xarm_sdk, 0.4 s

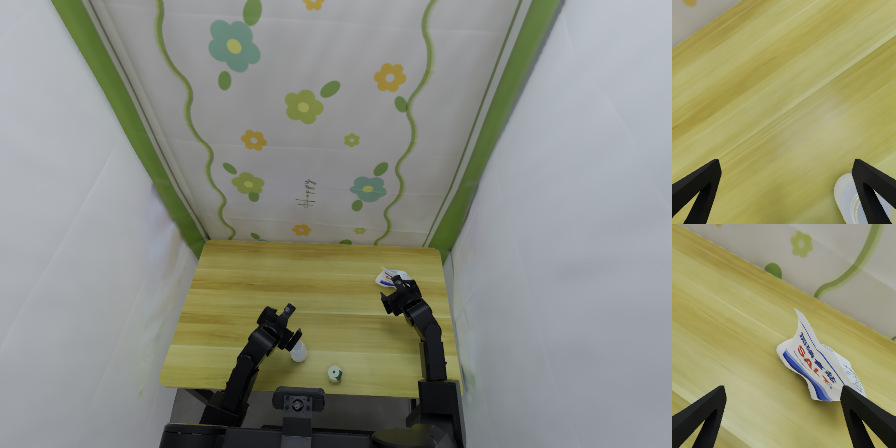R 534 -251 138, 77 33 -54, 50 -85 18, 83. L 401 103 133, 67 -23 -71, -52 -83 -22, 94. Camera -43 -70 1219, 62 2 -78, 4 -100 1
right.set_servo_cartesian([533.8, -250.8, 138.0, 161.2, -55.3, 45.9])
right.set_gripper_position(703)
left.set_servo_cartesian([401.4, 103.0, 133.4, -162.9, -42.3, -44.0])
left.set_gripper_position(802)

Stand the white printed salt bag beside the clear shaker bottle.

right.set_servo_cartesian([585.4, -273.8, 137.9, 160.4, -45.8, 58.4])
right.set_gripper_position(633)
left.set_servo_cartesian([378.5, 52.8, 132.9, -164.4, -32.1, -55.7])
left.set_gripper_position(755)
